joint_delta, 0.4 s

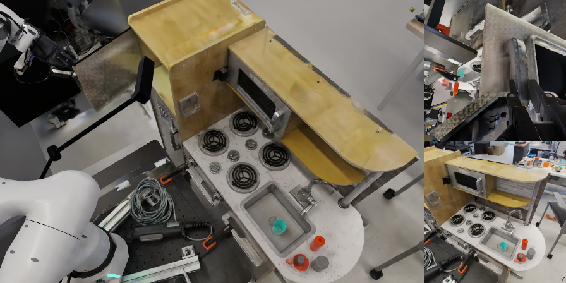R joints -50 -68 111 -85 19 95 106, 204 565 342, 49 -50 -71, 69 72 -3, 21. Camera 181 -303 1152, 27 42 -86, 84 -54 0

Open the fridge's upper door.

R477487501537500484527525
